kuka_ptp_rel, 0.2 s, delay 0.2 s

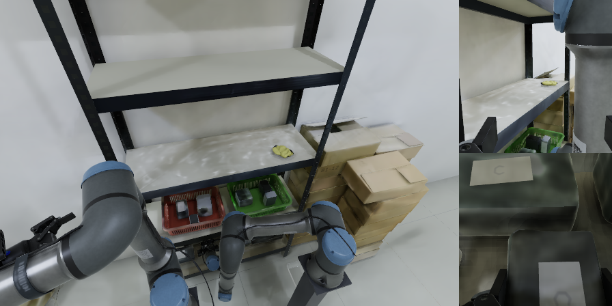R joints -21 -199 -67 18 49 59, 504 128 -812, 71 1 -70, 1 -100 0, 76. L joints 11 -96 -93 -175 76 180, 161 511 149, 41 -91 7, -91 -41 0, 88. Camera -303 205 729, 73 -21 -65, -27 -96 1

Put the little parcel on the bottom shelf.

R: PTP_REL {A1 0.50, A2 1.16, A3 -2.15, A4 0.63, A5 -0.11, A6 0.51}
R: GRIP(87.6)
